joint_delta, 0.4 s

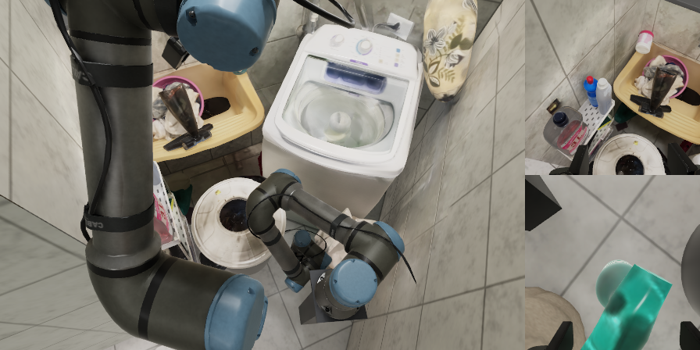R joints -49 -200 -111 40 93 -106, 251 -155 266, -7 5 -100, 55 83 0, 88. L joints -109 -85 -41 -132 124 -69, 324 125 1521, 37 48 -79, 80 -60 1, 68. Camera -132 25 1874, 49 -3 -87, -7 -100 -1

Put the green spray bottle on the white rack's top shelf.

R499495508495500499499 L500500500500500500499
